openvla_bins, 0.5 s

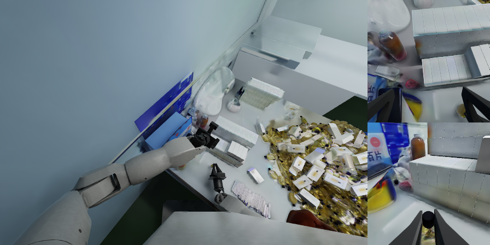R 219 298 904, -2 -81 59, 100 2 6, 15. L 159 84 804, 45 -8 89, 76 55 -34, 90. Base. Camera 999, 1 -53 -85

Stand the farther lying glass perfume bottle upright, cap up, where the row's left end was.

128 129 127 129 127 129 154 128 128 128 128 128 128 255 128 128 128
